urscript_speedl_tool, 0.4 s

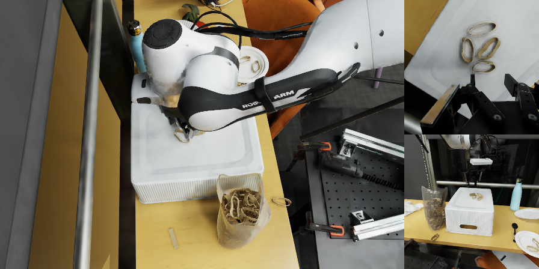R -64 761 396, 2 100 -1, 72 -2 -70, 56. Camera 985, -1 90 44, 100 1 0

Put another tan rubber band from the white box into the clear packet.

speedl(in_tool([-0.003, -0.003, 0.083, 0.00, 0.00, 0.00]), a=5)
rq_move(42)
